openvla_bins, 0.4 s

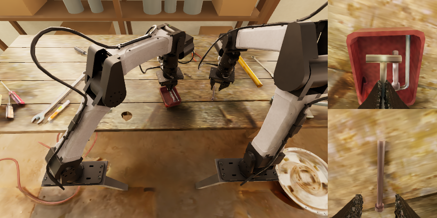R 249 -102 674, 0 54 84, 96 25 -15, 34. L 24 -94 644, 0 53 85, 97 -22 14, 5. Camera 556, 1 -54 -84

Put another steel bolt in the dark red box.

128 128 128 128 128 128 96 128 130 132 126 128 128 0
